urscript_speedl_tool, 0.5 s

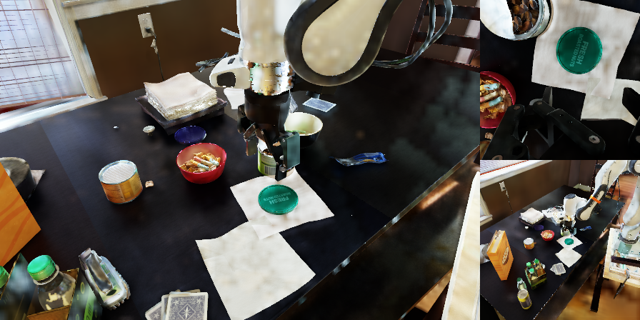R 33 377 472, 0 100 2, 54 2 -84, 88. Camera 493, -3 61 79, 100 4 0

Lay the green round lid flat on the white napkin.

speedl(in_tool([0.001, -0.001, 0.001, -0.01, -0.01, 0.00]), a=5)
rq_move(0)
